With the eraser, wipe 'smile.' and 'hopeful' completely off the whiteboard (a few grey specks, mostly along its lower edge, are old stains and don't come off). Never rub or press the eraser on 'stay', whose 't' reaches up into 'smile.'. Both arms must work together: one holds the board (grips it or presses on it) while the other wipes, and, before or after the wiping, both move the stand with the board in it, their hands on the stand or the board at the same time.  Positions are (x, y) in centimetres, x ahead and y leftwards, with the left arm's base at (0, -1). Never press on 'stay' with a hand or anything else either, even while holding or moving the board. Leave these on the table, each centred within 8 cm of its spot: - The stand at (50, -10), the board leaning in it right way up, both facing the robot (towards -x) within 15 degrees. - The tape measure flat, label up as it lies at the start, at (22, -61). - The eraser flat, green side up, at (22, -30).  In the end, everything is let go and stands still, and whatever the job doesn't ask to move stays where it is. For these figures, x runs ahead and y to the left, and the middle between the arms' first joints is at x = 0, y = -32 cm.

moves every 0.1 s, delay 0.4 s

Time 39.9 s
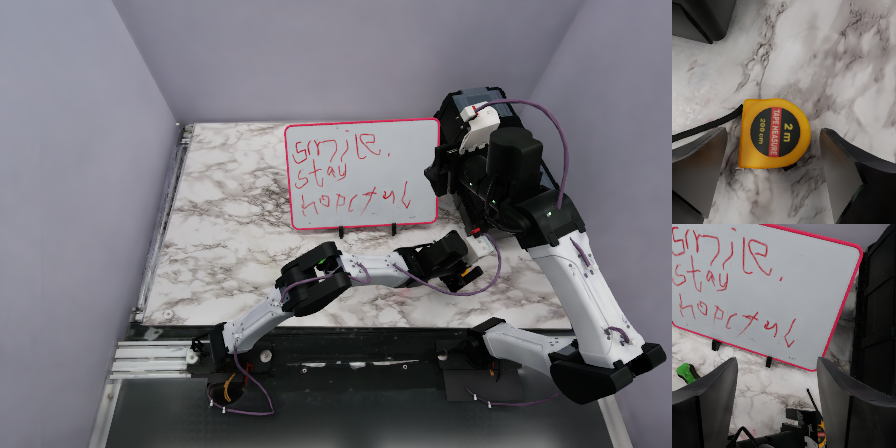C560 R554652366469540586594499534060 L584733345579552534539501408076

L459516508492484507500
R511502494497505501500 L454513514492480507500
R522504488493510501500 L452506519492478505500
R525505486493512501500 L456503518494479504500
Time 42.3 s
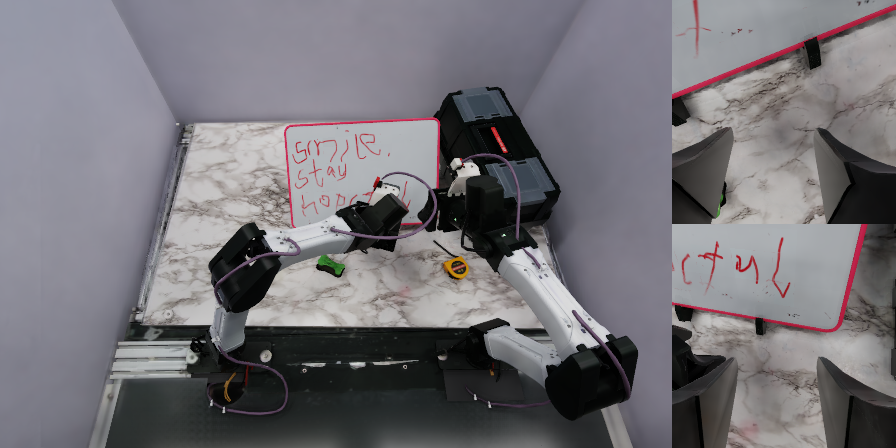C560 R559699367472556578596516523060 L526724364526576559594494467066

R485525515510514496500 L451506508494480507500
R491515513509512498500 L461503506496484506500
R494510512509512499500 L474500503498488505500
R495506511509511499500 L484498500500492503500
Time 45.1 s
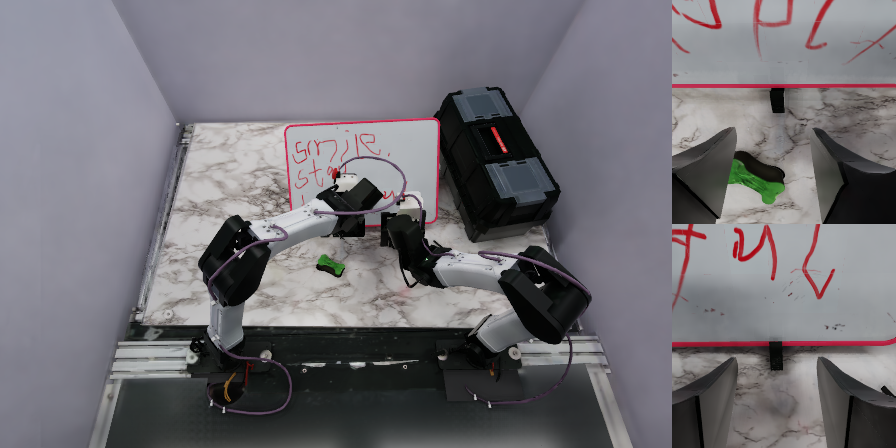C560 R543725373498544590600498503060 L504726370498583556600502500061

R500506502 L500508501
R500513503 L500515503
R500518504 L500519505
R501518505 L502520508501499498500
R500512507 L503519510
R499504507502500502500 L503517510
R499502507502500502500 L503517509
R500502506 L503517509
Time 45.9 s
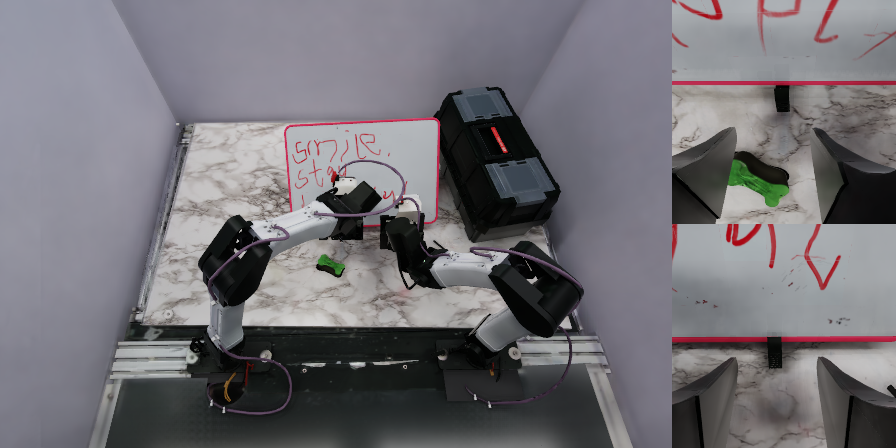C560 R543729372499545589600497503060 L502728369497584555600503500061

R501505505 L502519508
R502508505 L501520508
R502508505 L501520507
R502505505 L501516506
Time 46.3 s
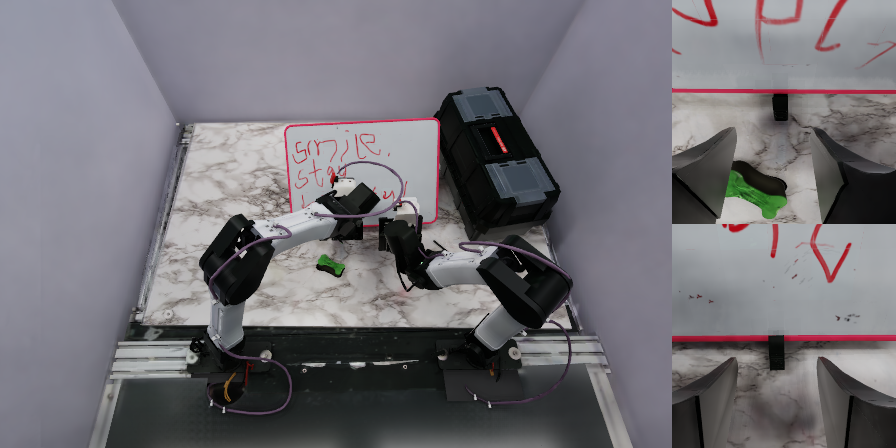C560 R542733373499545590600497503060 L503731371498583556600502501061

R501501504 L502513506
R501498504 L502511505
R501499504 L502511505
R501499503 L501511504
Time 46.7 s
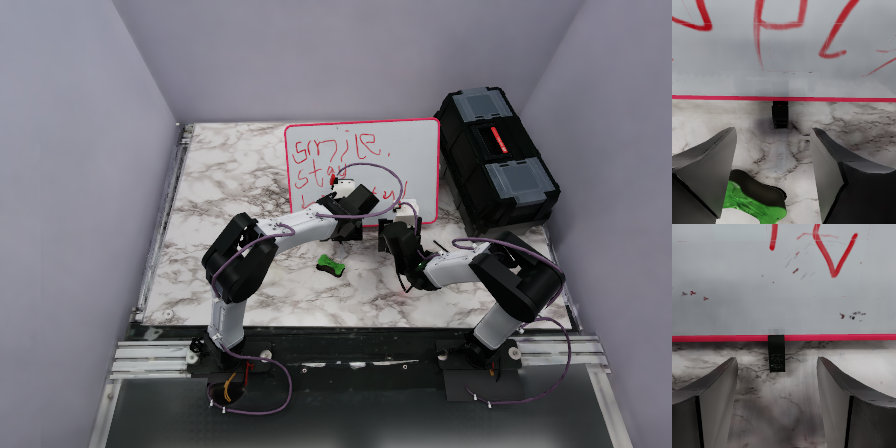C560 R542736374499545590600497502060 L503734372498583556600501501061

R501499503 L501511504
R501500503 L501510503
L501506502
L502501501
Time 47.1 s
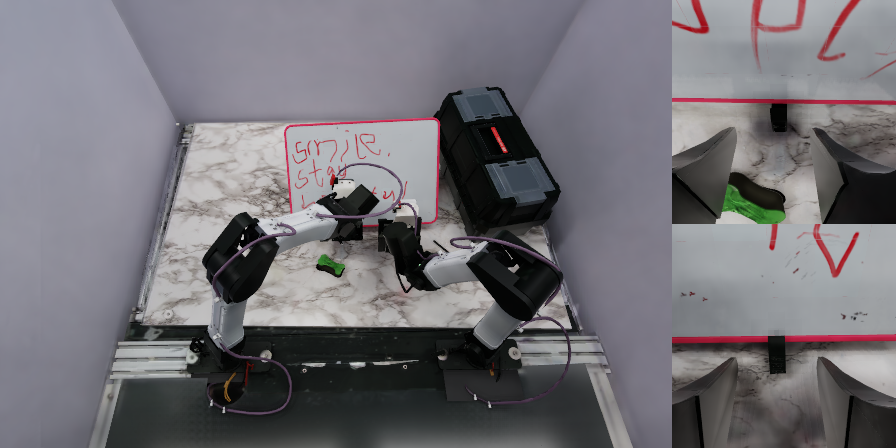C560 R542736374499544590600498502060 L503734372498583556600501501061

L501498501
L501498501
hold
hold
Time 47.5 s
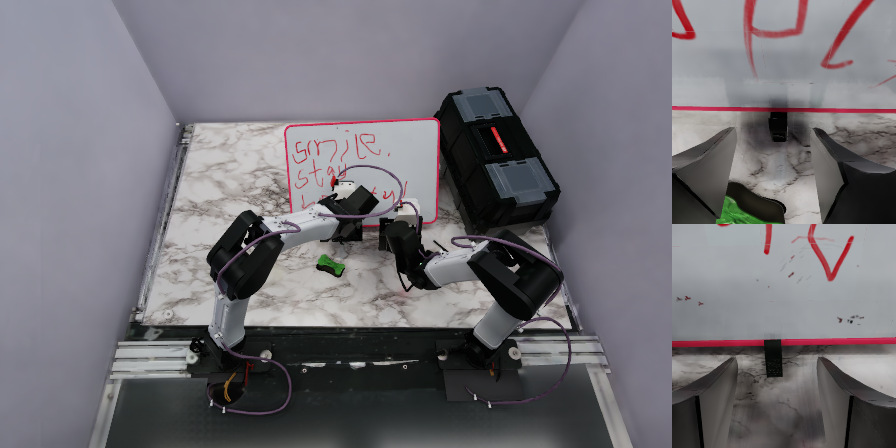C560 R543736375499544590600499502060 L503737373498583555600502501061

hold
hold
R500499500500500501460 L500499500500500500460
R500499500500500501460 L500498500500500500460
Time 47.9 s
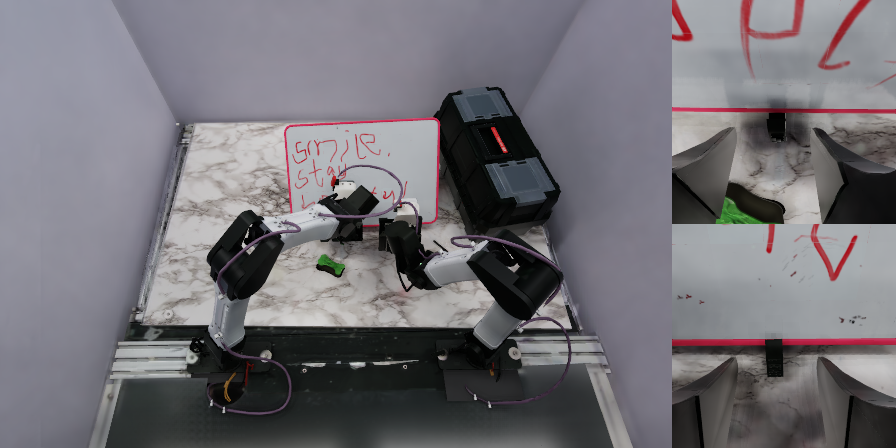C560 R542736374498544590600498503060 L503737373498583555600502501061

R500499500500500501460 L500499500500500500460
R500499500500500500478 L500499500500500500478
R500499500500500500483 L499499500500500501483
R502499500501501500488 L498499500500499502487
R502499500500501500488 L498499500500499502488
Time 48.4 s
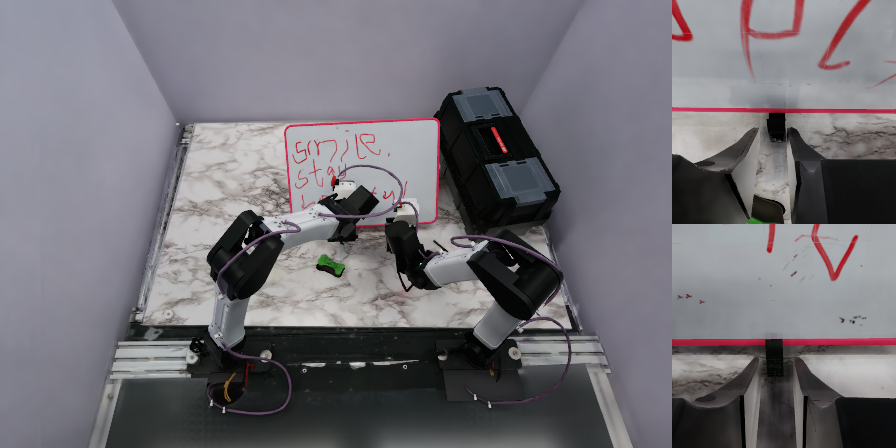C560 R542736374498545590600498503019 L503737373498583555600501501020

R502499500500501500488 L498499500500499502488
R496495502 L492495501
R490492503 L486491503
R479489505 L475489505
R471487508 L465487507500501502490
R459488510502502499490 L454488508
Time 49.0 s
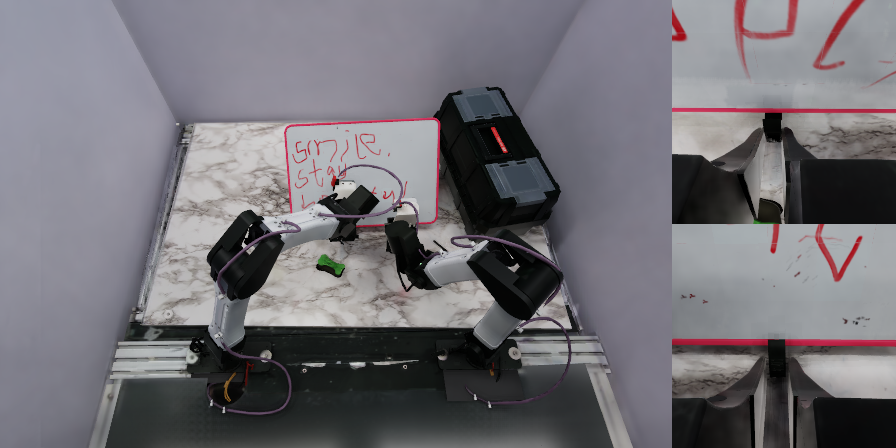C560 R542736374497545589600499504013 L504737373499583555600500501014

R453490511503502499490 L448490508501502502490
R453491511503503499490 L448491510503503502490
R456492511503504499490 L450491511503505502490
R458492511503504498490 L453491511504506501490
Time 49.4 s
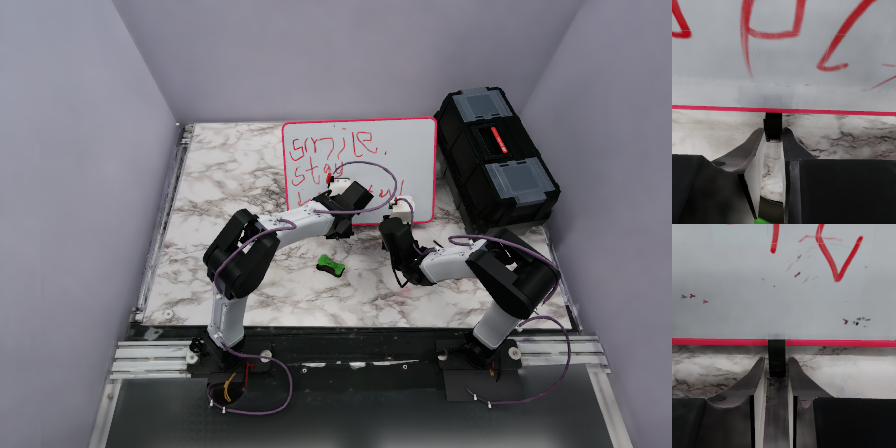C560 R537735376497546589600499503013 L499736375499584554600500502013

R459493511503505498490 L453491512504506501490
R459493510502505498490 L453491512504506501490
R460493510502505498490 L454491512504506502490
R460494510502505498490 L455491511504507501490
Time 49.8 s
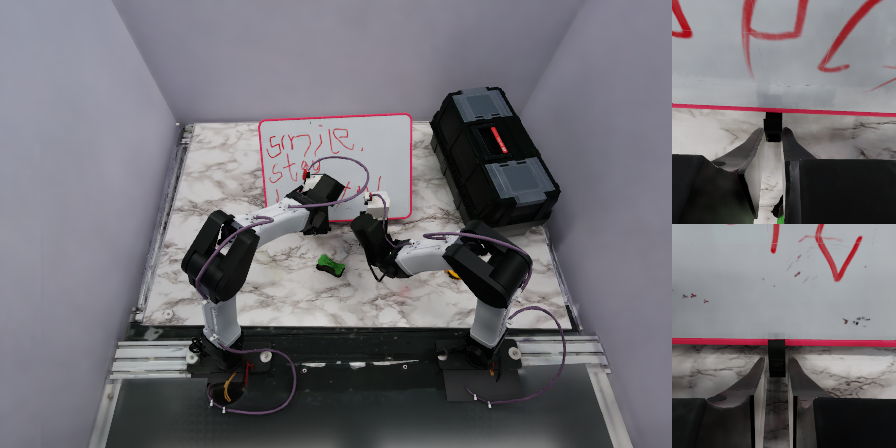C560 R522735379496546589600500504013 L484736377498585552600500504013

R461494510503505498490 L455492511504507501490
R460494509503505498490 L455492511504507501490
R461495509502505498490 L456491511504507501490
R462495509502505498490 L458491511505507501490
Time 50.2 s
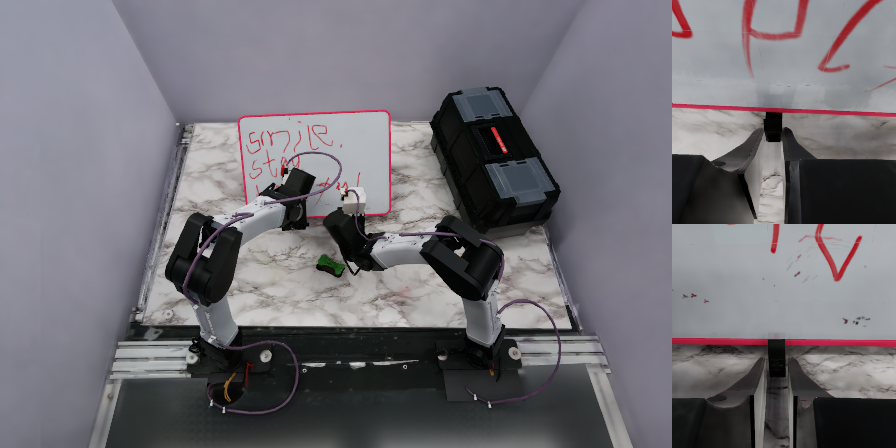C560 R508735382497546589600500504013 L469736381498585552600500503013

R466495508502505497490 L461491510505507501490
R476495505502505497490 L471491508505507501490
R482497505502505497490 L477492507505507501490
R487498504502505497490 L482494506505507501490
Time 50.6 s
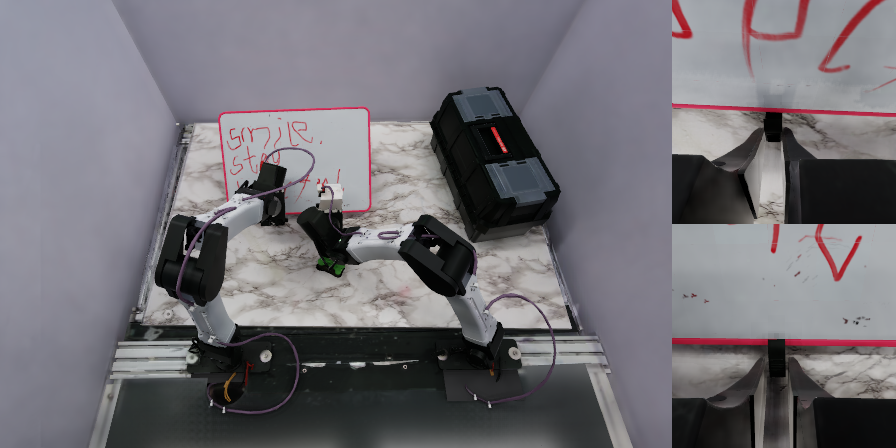C560 R495735385497546589600500503013 L457736384498586552600500503013

R488499504502505498490 L483495506505506501490
R490500504502505497490 L485496506505506501490
R495500503502505497490 L491496505505506500490
R497501503502504497490 L493498504504505500490
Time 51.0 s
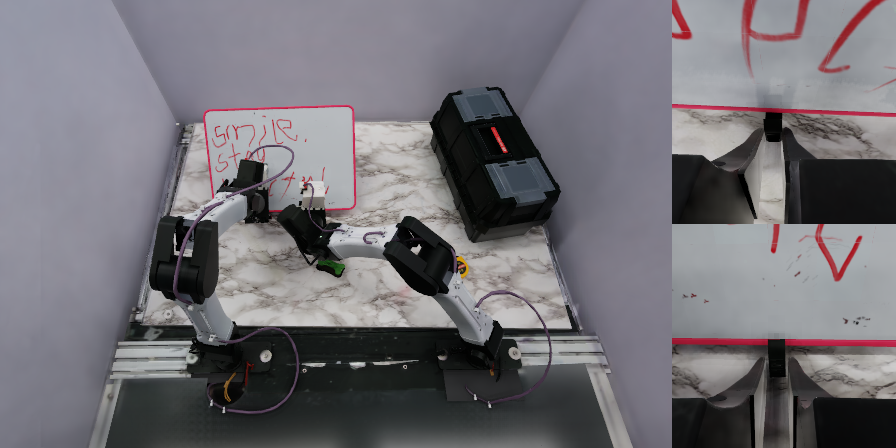C560 R483735387498546589600500502013 L445736387499586551600500502013

R500503503502504497490 L495500504504505500490
R499505504502504497490 L495501504504505500490
R498506504502504496490 L494503504504505500490
R498507503501504496490 L494504504504505500490
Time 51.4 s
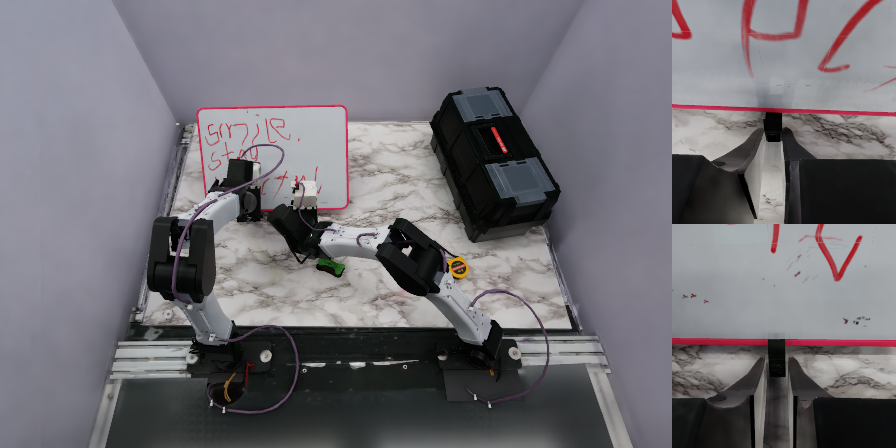C560 R478735388498545589600501502013 L440736388499585552600501501013

R501507502501503496490 L497504503503504499490
R503506501501503496490 L500504502503504499490
R504506500500503496490 L502503502502504499490
R504506500500502496490 L502503502502504499490
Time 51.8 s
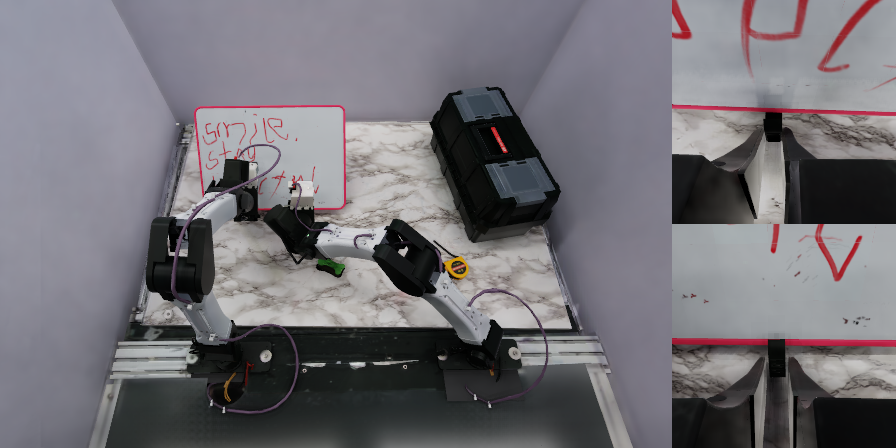C560 R476736389499544590600501501013 L438736388499585553600501500013

R505506501500503496490 L502503502502504499490
R504506500500502496490 L502502502502504500490
R504506500500502496490 L502502501502504500490
R505505500500502497490 L503501501502503500490
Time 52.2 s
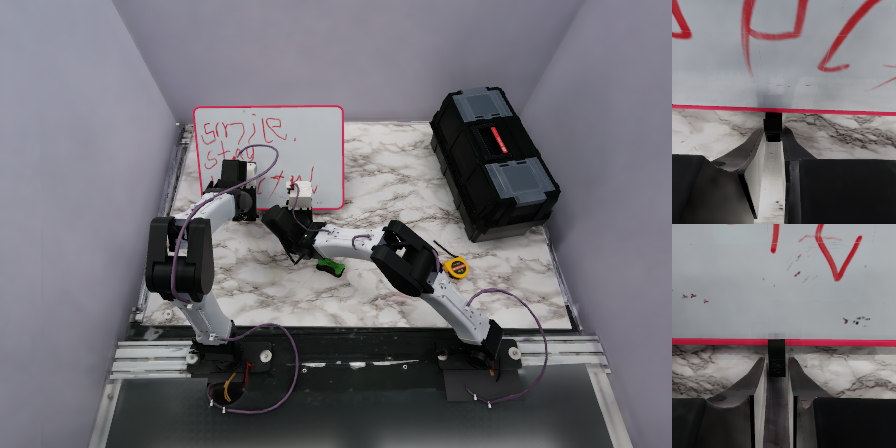C560 R475736389499544590600501500013 L437736389499584554600501499013

R505505500500501497490 L503501500
R505504500 L503500500
R505504500
R505504500
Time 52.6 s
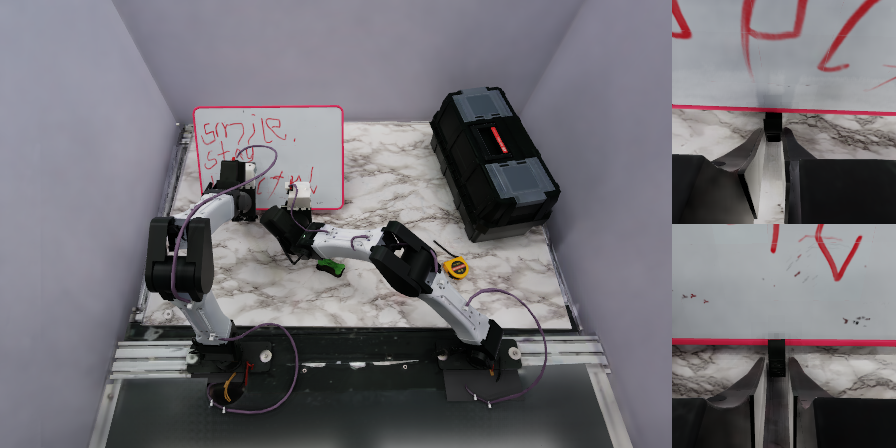C560 R475736389500544590600500499013 L437737389500584555600500498013

R504504500
R504504500
R504504500
R504504500
R504504500
R504504500
R504504500
R504504500
R504504500
R504504500
R504504500499500498538 L500500500500501501538
R504504500499500498538 L500500500500501501538
R503503500499500499533 L500500499500500500533
R492495498500499504500 L501498501
R487494496500497505500 L502498501500497498500
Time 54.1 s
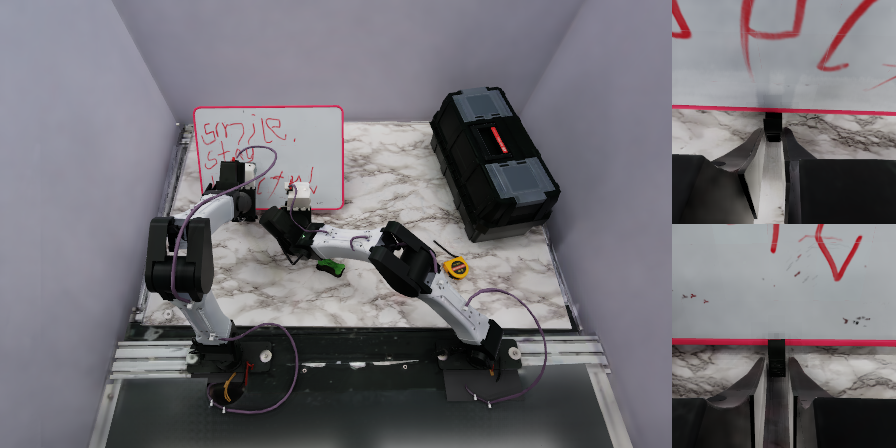C560 R475736389501543590600499499014 L437737389501583555600501497015

R488494496500498505500 L502498501500497498500
R489494498500498505500 L502498501500497498500
R490476491500498505500 L501480494500497498500
R490459484500498505500 L500462487
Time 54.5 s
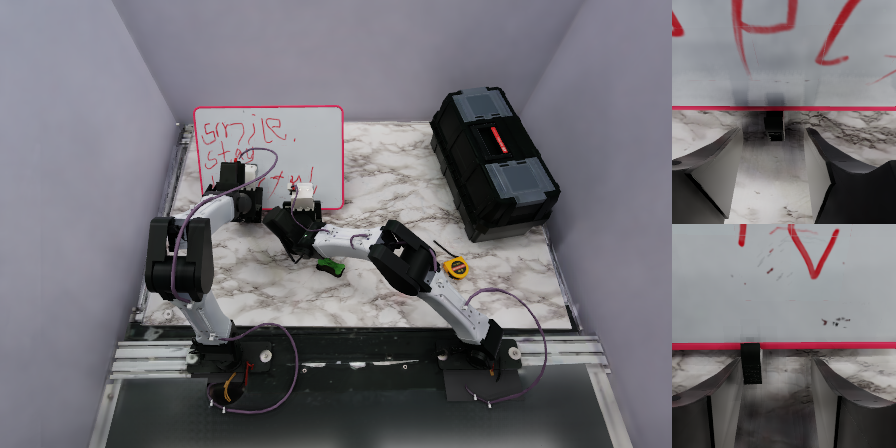C560 R479739390506544590600493496050 L436737389501584555600503494050

R498450479499494507500 L505455478499494498500
R506442474499490509500 L511452475499490497500
R518443476499485515500 L518466472496484495500
R525448481500482519500 L523483466492479494500
R524457487500479523500 L524494462488474493500
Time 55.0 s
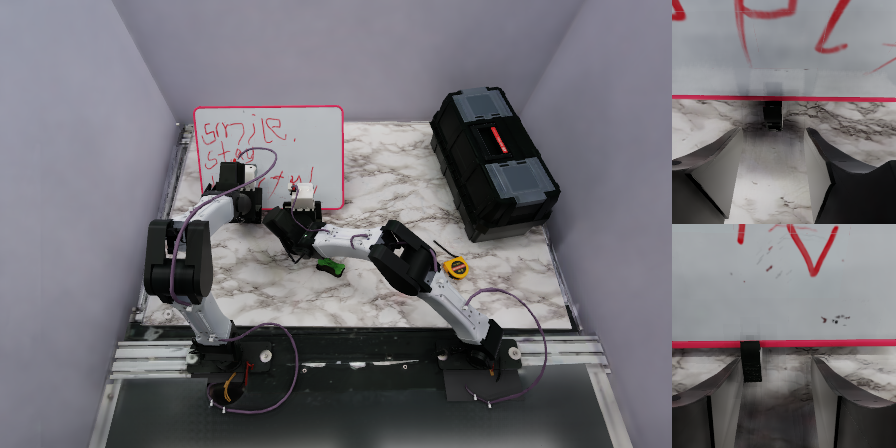C560 R480738389506545589600493496050 L437735386501584554600501496050

R523462493500477525500 L524496461488471493500
R519465499501476525500 L525494463489470494506
R514465500501475526500 L527491466491469495506
R500464501503479522500 L519490476494475497500
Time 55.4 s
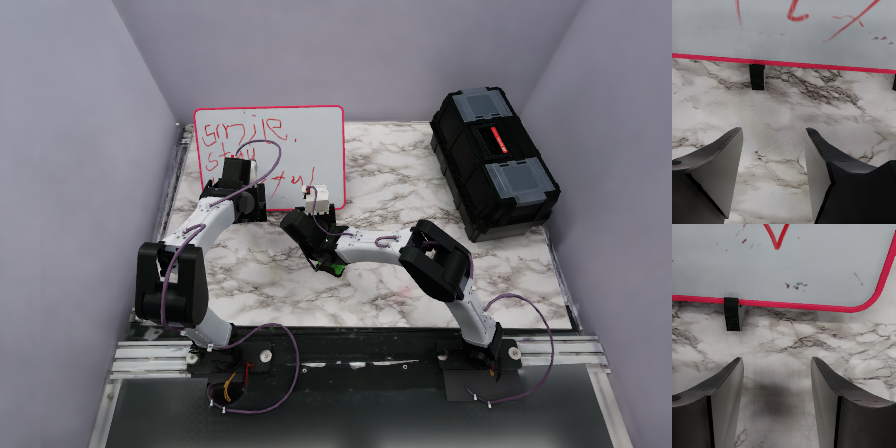C560 R489730378493550586600499509050 L444725379499585553600496507050

R498467503504479521500 L520491478495476498500
R499470505505479521500 L522492478494476499500
R502475503504480519500 L521493480494478500500
R506475510505481518500 L527495480494478500500
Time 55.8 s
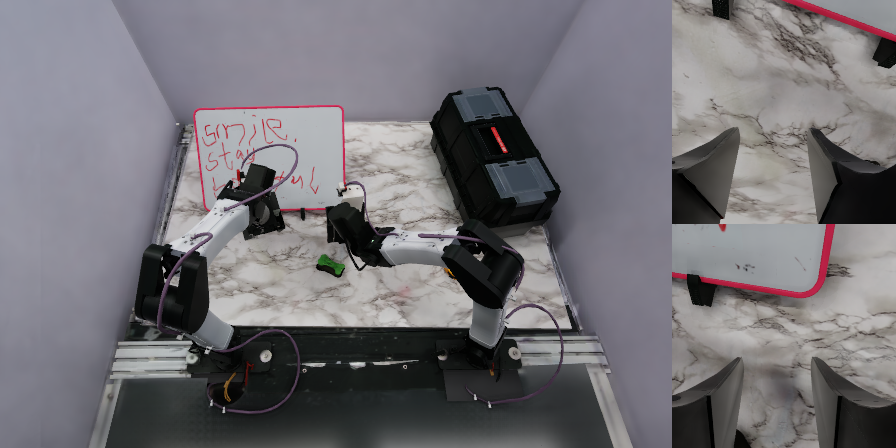C560 R503728377472554580596516523050 L454725369494590542595492529056

R503472513506480519500 L527500480492477501500
R502473514507479519500 L528503479491477503500
R502476515507478519500 L531503478491477503505
R501480516507478518500 L531502478491477504505
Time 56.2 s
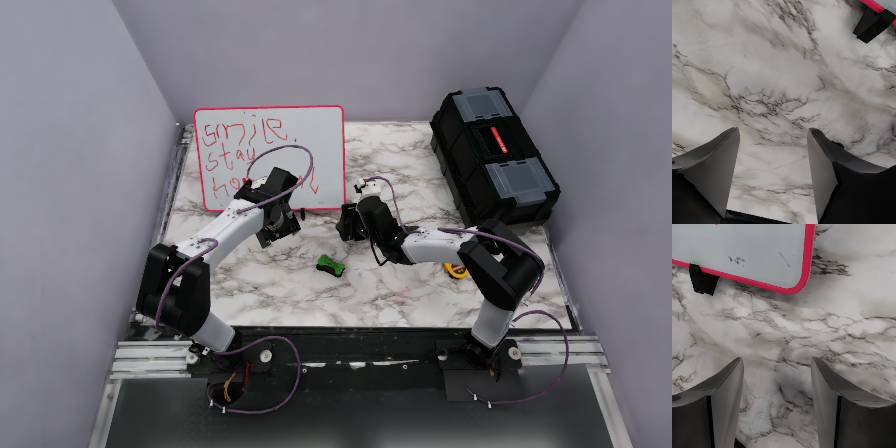C560 R509729378455553572589529534050 L464723363492592538589490545056

R500486515506477517500 L530502478491477504500
R495488508506481513500 L517501484493481505500
R492482510507481513500 L517502483493481505500
R490474514509481514500 L519502481492481505500
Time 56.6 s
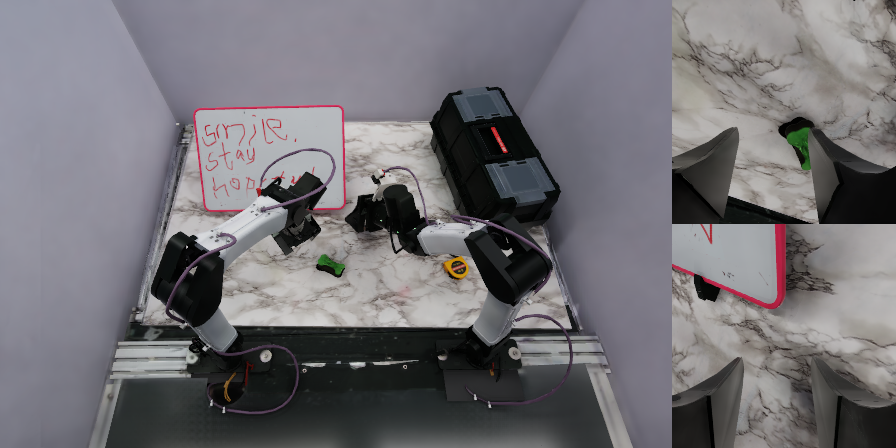C560 R515728383440546566580541543050 L477724358488595530580491560059

R491472519509479515500 L528501480491480505500
R493473519509484513500 L521502481492484505500
R493472520508481514500 L507502484493488505500
R490472519507477516500 L491501488493492505500
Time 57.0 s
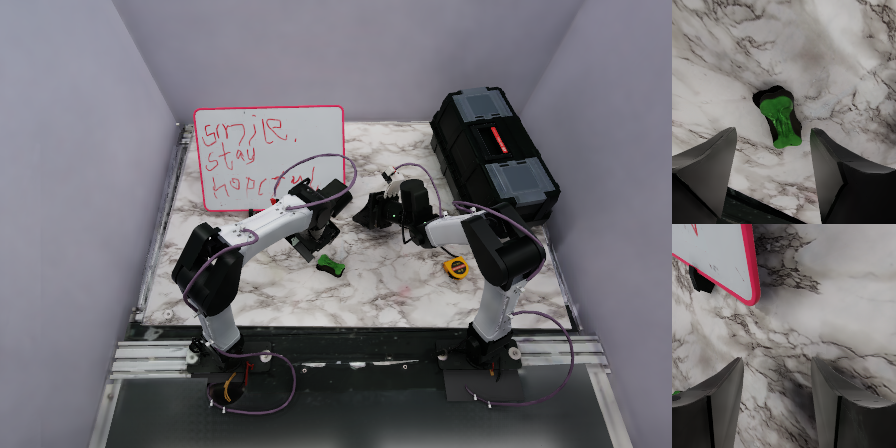C560 R518732385429543556570551550050 L488724354485596524569494572060

R486469523506473518500 L487499492494494505500
R487471522504472518500 L488499494495496505500
R487471517503472517500 L489499495496497505500
R485471509501473516500 L490499495496498504500
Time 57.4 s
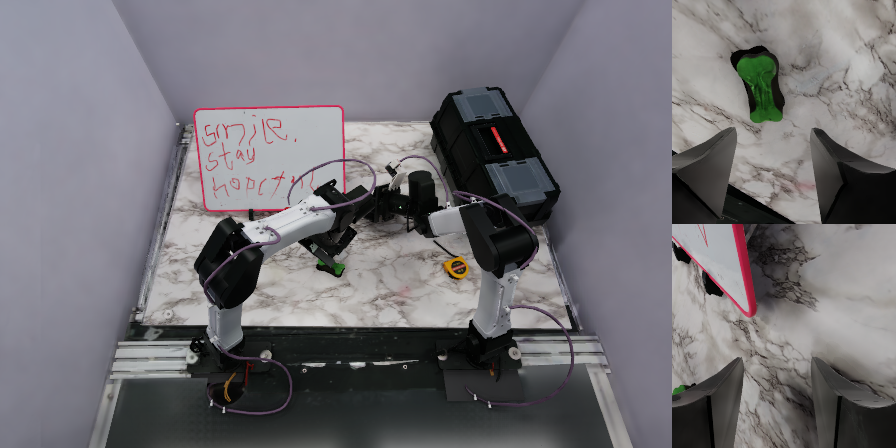C560 R519731391419536547558558557050 L498725351483597519561496579060

R487474504500476513500 L492501495496499504500
R491478498500482510500 L494501496497500503500
R494480498500485508500 L497501498
R496481500501486508500
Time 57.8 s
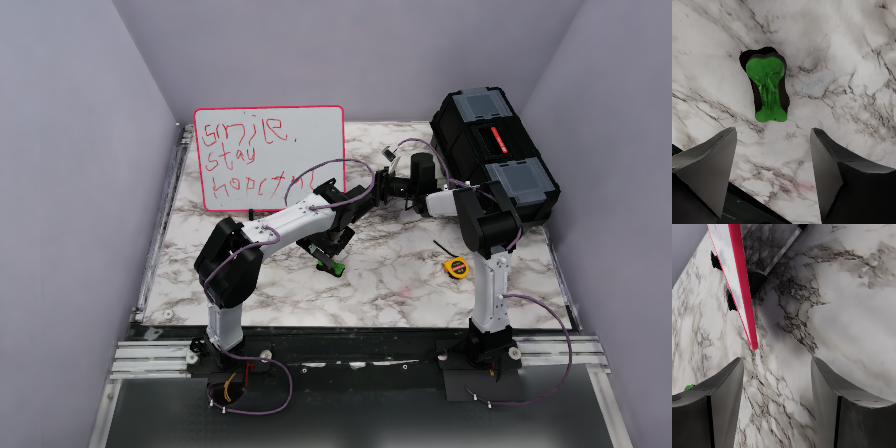C560 R517728401407522530537564567050 L497724350481597516558498581060

R496481505501487508500
R496482506501487508500
R497482505501487508500
R497481504503488507500
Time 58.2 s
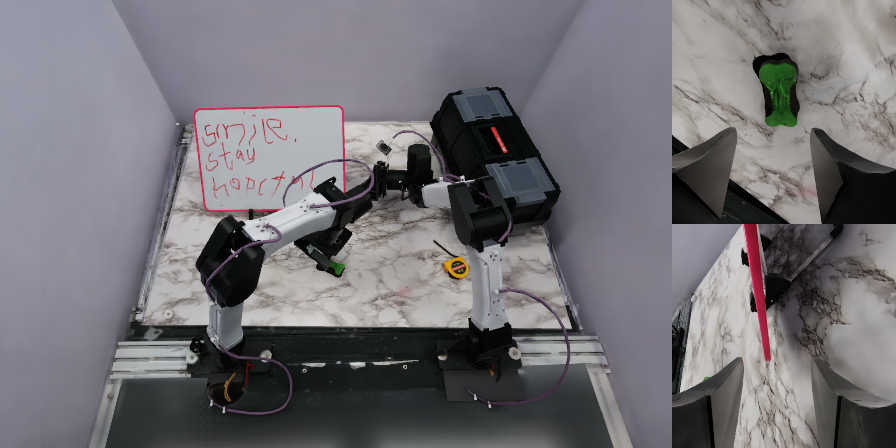C560 R514726402402515515521569570050 L495725349477596513557502582060

R499482502504491506500
R500482500505493504500
R501483500505495503500
R501484501506496503500
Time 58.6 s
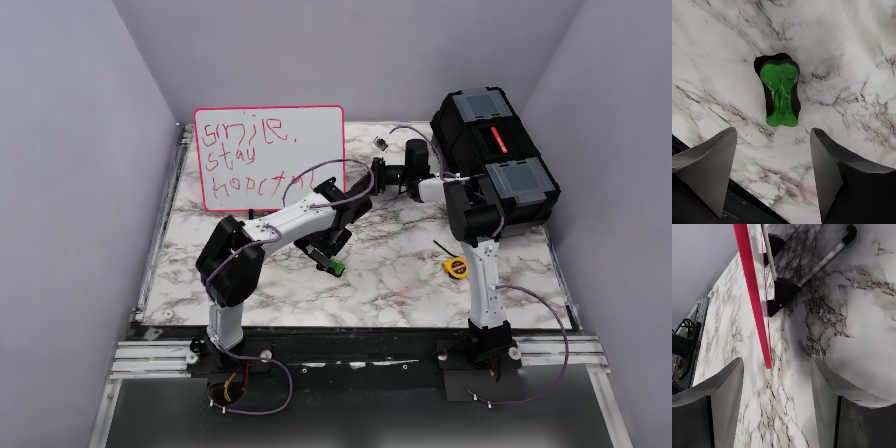C560 R512725404401510507512572568050 L495725349477596513557503582060

R501485501505496503500
R501486501505497503500
R501490501504498502500
R500495500503499501500
